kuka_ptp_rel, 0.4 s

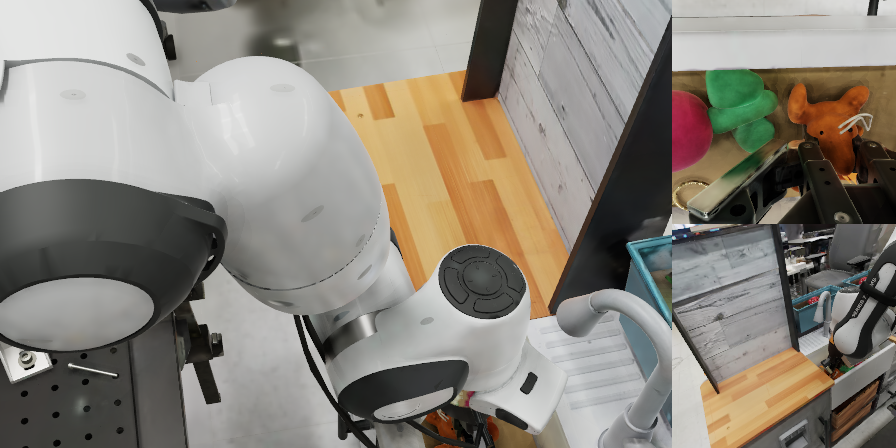R joints 1 78 6 -87 -6 170 5, 616 96 36, 8 9 -99, -5 100 8, 24. Camera 410 -311 973, 10 60 -79, 99 -16 0

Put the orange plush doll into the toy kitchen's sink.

PTP_REL {A1 0.16, A2 0.10, A3 -0.07, A4 0.17, A5 0.03, A6 0.03, A7 0.09}
GRIP(6.0)
